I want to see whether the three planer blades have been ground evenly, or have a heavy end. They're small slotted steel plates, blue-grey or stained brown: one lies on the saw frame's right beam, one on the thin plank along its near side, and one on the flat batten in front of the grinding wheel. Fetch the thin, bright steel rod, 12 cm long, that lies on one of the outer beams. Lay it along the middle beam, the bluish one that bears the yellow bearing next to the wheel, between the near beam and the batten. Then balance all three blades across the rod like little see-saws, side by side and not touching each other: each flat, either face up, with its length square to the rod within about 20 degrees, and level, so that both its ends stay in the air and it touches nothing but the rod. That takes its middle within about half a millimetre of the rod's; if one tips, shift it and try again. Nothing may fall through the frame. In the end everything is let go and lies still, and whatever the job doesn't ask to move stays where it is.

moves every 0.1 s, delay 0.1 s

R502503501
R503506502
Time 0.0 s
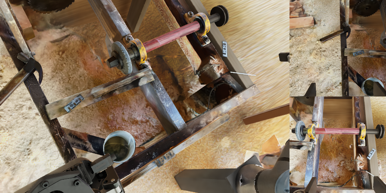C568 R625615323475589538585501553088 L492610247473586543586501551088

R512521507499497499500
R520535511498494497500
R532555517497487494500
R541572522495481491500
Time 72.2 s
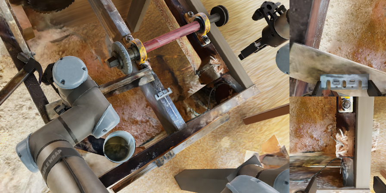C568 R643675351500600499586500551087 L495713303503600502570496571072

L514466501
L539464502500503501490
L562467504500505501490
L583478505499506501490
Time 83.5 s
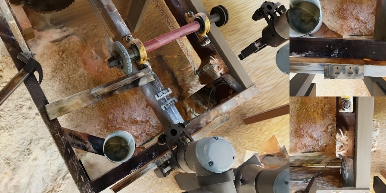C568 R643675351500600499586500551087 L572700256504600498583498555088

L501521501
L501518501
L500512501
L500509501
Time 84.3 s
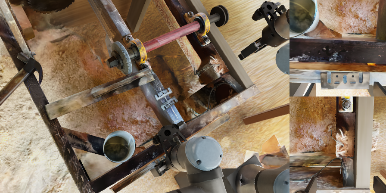C568 R643675351500600499586500551087 L572706257506600498583496555088

hold
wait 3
L500500500500500500479
L500500500500500500479
L500500500500500500479
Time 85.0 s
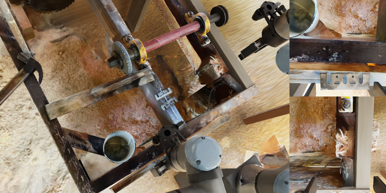C568 R643675351500600499586500551087 L572706257506600498583496555088

hold
L500500500500500500493
L500500500499500500493
L500500500499500500493
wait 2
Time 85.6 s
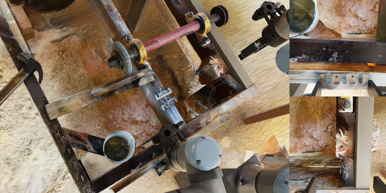C568 R643675351500600499586500551087 L572706257506600497583496555073

hold
hold
hold
L500500500500500500515
L500500500500500500515
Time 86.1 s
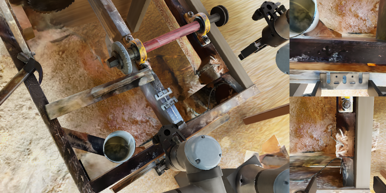C568 R643675351500600499586500551087 L572706257506600497583496555073

L500500500500500500515
L500500500500500500515
L500500500500500500506
hold
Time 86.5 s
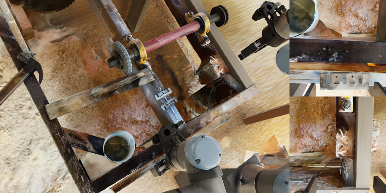C568 R643675351500600499586500551087 L572706257506600497583496555088

hold
hold
hold
hold
hold
L500501500
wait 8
L500499500501500500478
L500499500501500500478
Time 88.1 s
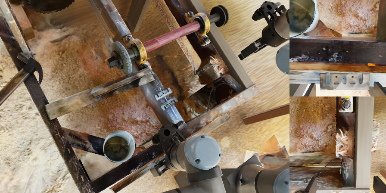C568 R643675351500600499586500551087 L572706257506600497583496555088

L500499500501500500478
hold
L500500500500500500493
L500500500500500500493
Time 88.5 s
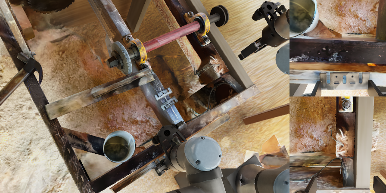C568 R643675351500600499586500551087 L572706257506600498583496555074

L500500500500500500493
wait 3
L500497500
L500494500
L503484511500500500487
L507474521
L514475545500501502490
L521479565501502503490
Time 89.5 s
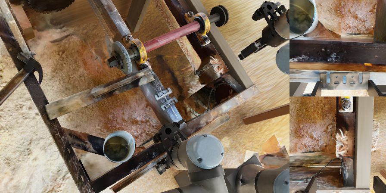C568 R643675351500600499586500551087 L573702260506600498583496555074

L525489580501503504490
L529498590501503505490
L529510589501503505490
L528519586501503504490
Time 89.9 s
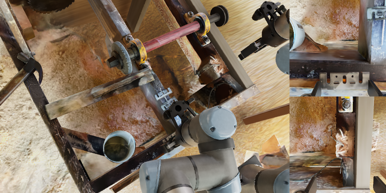C568 R643675351500600499586500551087 L579700279503600499585498553074

L523524571501502503490
L519527558501502503490
L513522540
L509517526
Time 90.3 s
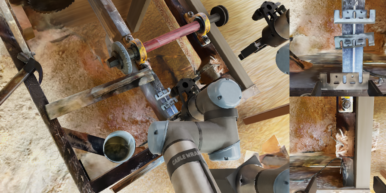C568 R643675351500600499586500551087 L584705295500600499586500552074

L505511515
L503506508
L502503505
L501502503
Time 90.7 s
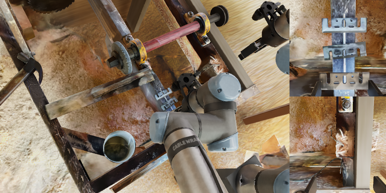C568 R643675351500600499586500551087 L585708299499600500586501551074

hold
hold
hold
hold
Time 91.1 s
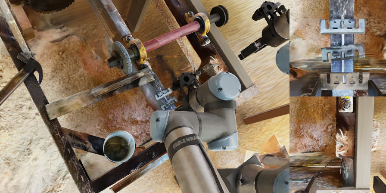C568 R643675351500600499586500551087 L586708299499600500586501551074

hold
L500501499
L500503499
L500507499
L500511499
L500513499
L500514499
L500513499
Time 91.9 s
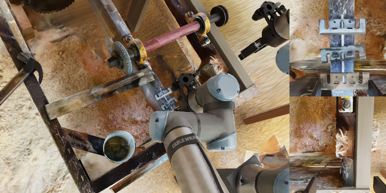C568 R643675351500600499586500551087 L586710299499600500586501551074

L500512499
L500509499
L500506499
L500504499
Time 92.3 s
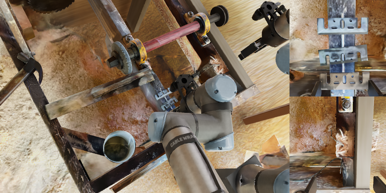C568 R643675351500600499586500551087 L586713300499600500586501551074

L500503499
L500502499
hold
hold
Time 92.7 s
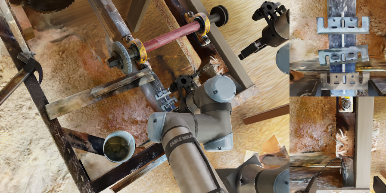C568 R643675351500600499586500551087 L586713299499600500586501551074

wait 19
L500500500500498500490
L500500500500494500490
L500500500500492500490
L500500500500493500490
L500500500500495500490
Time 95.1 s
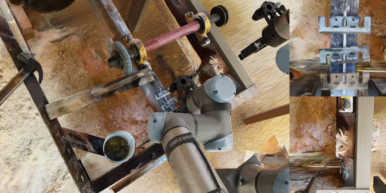C568 R643675351500600499586500551087 L586713299499600500583501555074

hold
hold
hold
hold
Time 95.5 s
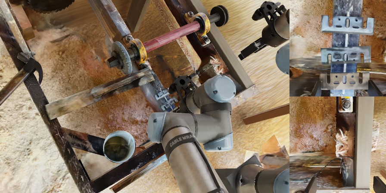C568 R643675351500600499586500551087 L586713299499600500582501557074

hold
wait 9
L500500500500498500490
hold
hold
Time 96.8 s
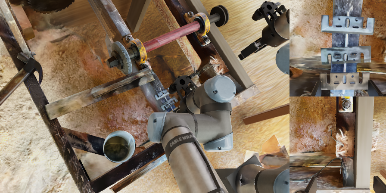C568 R643675351500600499586500551087 L586713299499600500582501558074

hold
hold
hold
hold
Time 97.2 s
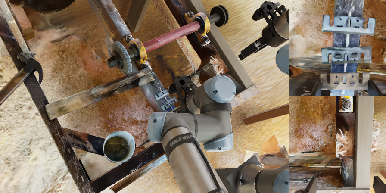C568 R643675351500600499586500551087 L586713299499600500581501559074

L500500500500500500515
L500500500500500500515
L500500500500500500515
L500500500500500500515
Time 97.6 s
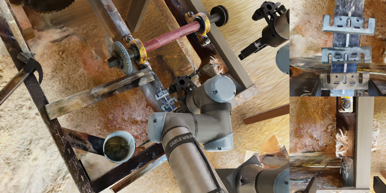C568 R643675351500600499586500551087 L586713299499600499581501559079

L500500500500500500509
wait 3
L500496500
L500492500
L501475499
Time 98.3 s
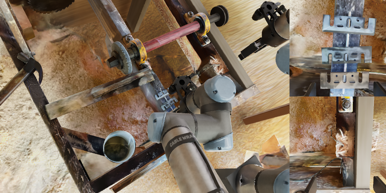C568 R643675351500600499586500551087 L586713299499600499581501559088

L502459497
L505445491
L509435486
L511438482
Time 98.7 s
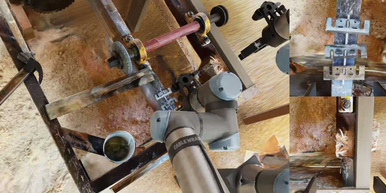C568 R643675351500600499586500551087 L586703298499600499581501559088

L512444480
L510459484
L508472488
L505483492
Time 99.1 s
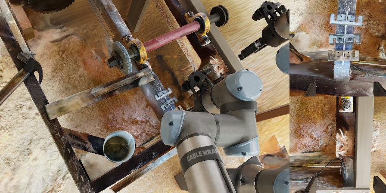C568 R643675351500600499586500551087 L589691294499600499581501559088

L504491496
L502495498
L502497499
L501498499
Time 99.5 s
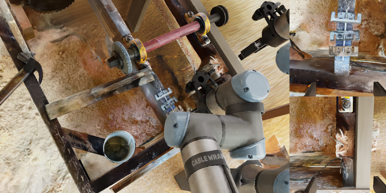C568 R643675351500600499586500551087 L589689293499600499581501559088

hold
hold
hold
hold
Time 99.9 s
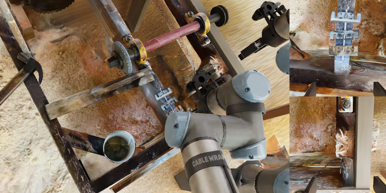C568 R643675351500600499586500551087 L589688293499600500581501559088

hold
hold
hold
hold
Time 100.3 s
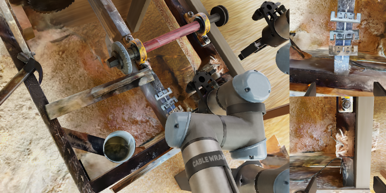C568 R643675351500600499586500551087 L589688293499600500581501559088

hold
hold
hold
hold
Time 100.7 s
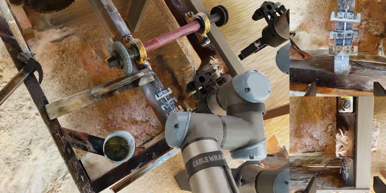C568 R643675351500600499586500551087 L589688293499600500581501559088

hold
hold
hold
hold
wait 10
done
